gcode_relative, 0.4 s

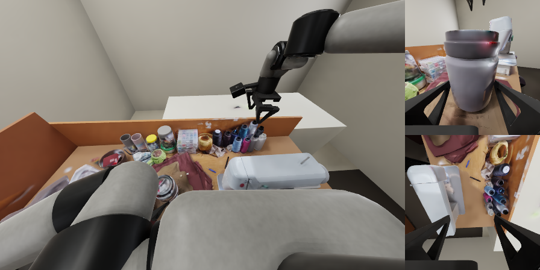R 420 -141 402, 0 0 -100, 100 0 0, 89. L 227 237 119, 56 -82 5, -82 -57 -9, 89. Base. Camera 63 62 653, 70 -1 -72, -1 -100 0

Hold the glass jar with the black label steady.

T2 G91 G1 X10.1 Y-8.4 Z3.3 A0.0 B-1.1 C-0.2 S90.0
